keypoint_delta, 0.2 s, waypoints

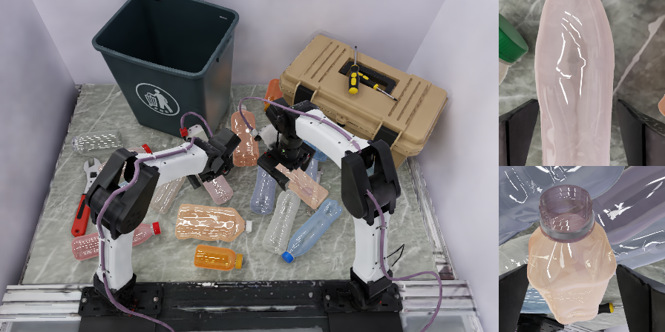R 150 885 504, -4 100 1, 66 2 75, 87. L -97 929 536, -24 82 52, 83 -10 54, 80. Camera 957, 2 85 52, 100 -3 0

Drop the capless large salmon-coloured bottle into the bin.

R496508502494499500499498508 L500500500504500502497500497
